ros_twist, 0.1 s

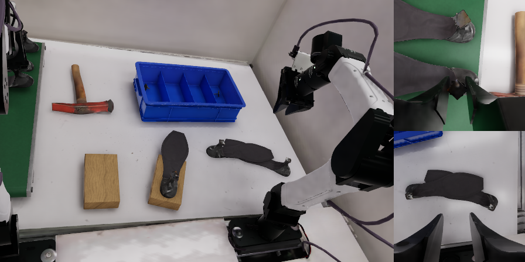R 270 -380 205, 47 -8 -88, -16 -99 0, 36. L 474 308 115, 74 -4 -67, 8 -99 15, 21. Camera -267 192 715, 61 -39 -69, -25 -92 30

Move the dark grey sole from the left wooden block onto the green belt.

right_twist: {linear: {x: 0.000, y: 0.000, z: 0.000}, angular: {x: 0.00, y: 0.00, z: 0.00}}
right_gripper: {position: 0.036}
left_twist: {linear: {x: 0.000, y: 0.007, z: -0.024}, angular: {x: 0.00, y: -0.02, z: 0.01}}
left_gripper: {position: 0.000}
